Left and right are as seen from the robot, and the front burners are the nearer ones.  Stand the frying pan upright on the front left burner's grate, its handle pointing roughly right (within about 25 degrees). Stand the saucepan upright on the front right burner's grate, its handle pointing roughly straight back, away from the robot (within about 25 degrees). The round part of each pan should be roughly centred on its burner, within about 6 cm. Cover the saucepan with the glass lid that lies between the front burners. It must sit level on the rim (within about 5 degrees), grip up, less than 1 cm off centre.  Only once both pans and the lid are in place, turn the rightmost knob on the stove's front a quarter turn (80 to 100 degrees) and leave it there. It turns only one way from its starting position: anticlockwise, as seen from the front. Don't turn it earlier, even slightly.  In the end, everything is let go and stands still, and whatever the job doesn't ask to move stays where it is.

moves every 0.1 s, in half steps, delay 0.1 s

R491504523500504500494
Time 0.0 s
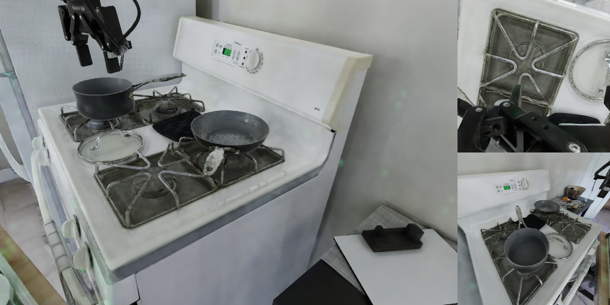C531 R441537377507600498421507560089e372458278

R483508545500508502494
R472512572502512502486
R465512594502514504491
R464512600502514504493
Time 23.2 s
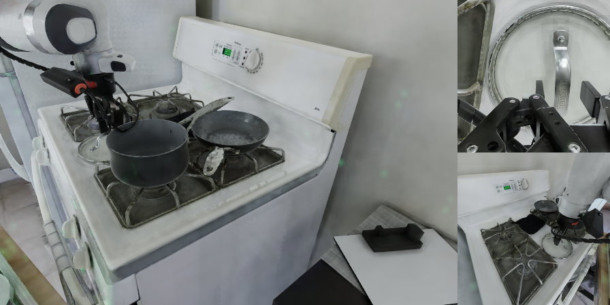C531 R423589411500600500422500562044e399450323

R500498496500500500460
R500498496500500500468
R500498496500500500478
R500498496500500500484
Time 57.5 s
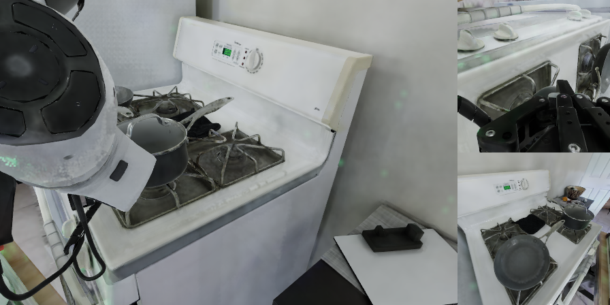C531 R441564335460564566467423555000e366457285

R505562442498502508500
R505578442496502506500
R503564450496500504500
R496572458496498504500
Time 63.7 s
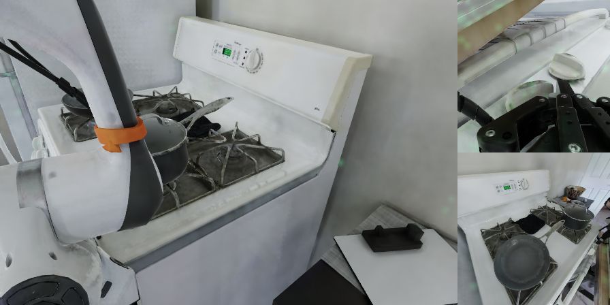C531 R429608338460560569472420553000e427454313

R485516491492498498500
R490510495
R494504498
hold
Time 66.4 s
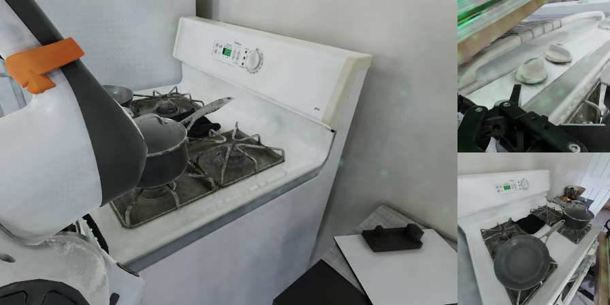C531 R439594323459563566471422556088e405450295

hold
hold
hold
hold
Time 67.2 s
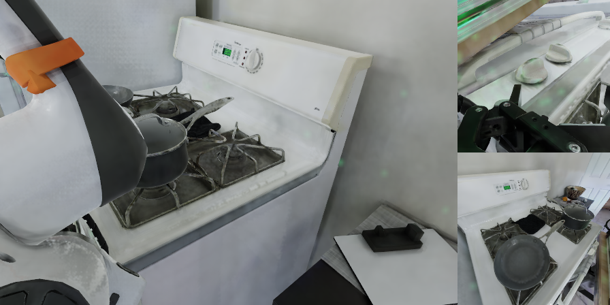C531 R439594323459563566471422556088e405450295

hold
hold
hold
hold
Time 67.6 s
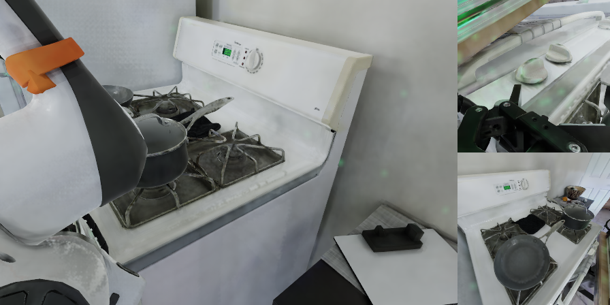C531 R439594323459563566471422556088e405450295

done
